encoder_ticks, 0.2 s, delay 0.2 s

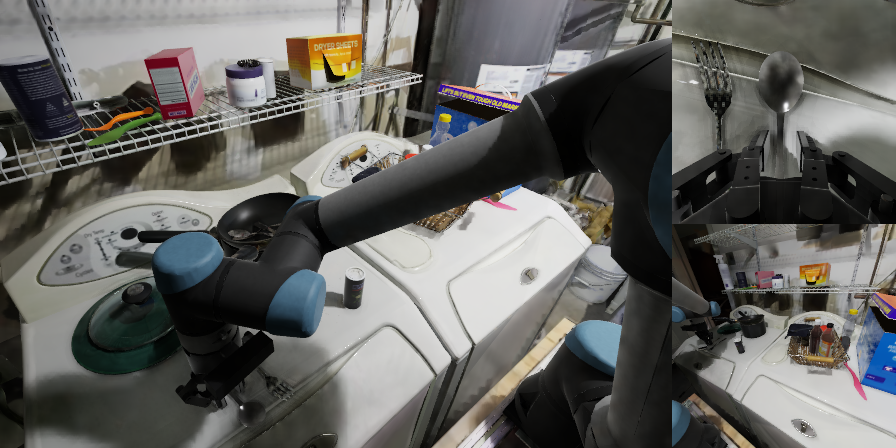R joints -139 -70 104 -124 -90 206, 344 476 13, 0 0 -100, -25 97 0, 26. Camera 16 514 561, 65 -49 -59, -59 -81 2
466,1255,3227,640,1026,4394,26

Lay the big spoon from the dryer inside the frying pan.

467,1250,3229,640,1022,4395,0
